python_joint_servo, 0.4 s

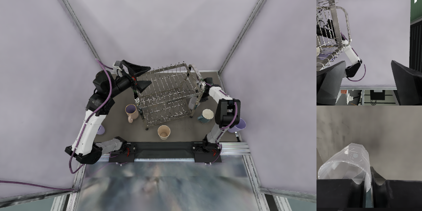R joints -2 101 71 -40 -9 -10, 363 -294 68, 32 16 -93, 19 -98 -10, 6. L joints -29 64 93 -29 20 -87, 235 74 530, 66 -75 -1, -2 -4 100, 92. Camera -167 12 965, 49 3 -87, 0 -100 -3
right.servo_j([-0.028, 1.766, 1.230, -0.691, -0.159, -0.181])
right.gripper.move(0.006)
left.servo_j([-0.500, 1.118, 1.620, -0.506, 0.343, -1.525])
left.gripper.move(0.092)

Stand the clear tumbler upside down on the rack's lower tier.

right.servo_j([-0.027, 1.753, 1.259, -0.739, -0.168, -0.176])
right.gripper.move(0.000)
left.servo_j([-0.606, 1.161, 1.548, -0.390, 0.314, -1.572])
